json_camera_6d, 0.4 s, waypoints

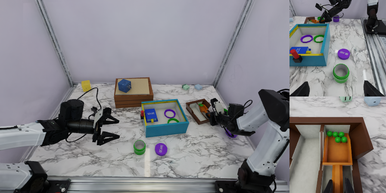R 389 109 848, -26 -15 95, 95 -18 24, 14. L -120 137 589, 93 16 33, 16 64 -75, 77. Camera 658, 1 -76 -64
{"right": {"position": [0.389, 0.109, 0.848], "rotation": [-0.140, -0.972, -0.188, 0.955, -0.183, 0.236], "gripper": 0.014}, "left": {"position": [-0.120, 0.137, 0.589], "rotation": [0.332, -0.749, -0.573, 0.155, 0.642, -0.750], "gripper": 0.077}}

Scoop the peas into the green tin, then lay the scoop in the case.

{"right": {"position": [0.392, 0.090, 0.836], "rotation": [-0.089, -0.900, -0.427, 0.950, -0.205, 0.234], "gripper": 0.000}, "left": {"position": [-0.126, 0.143, 0.598], "rotation": [0.355, -0.771, -0.528, 0.193, 0.613, -0.766], "gripper": 0.077}}
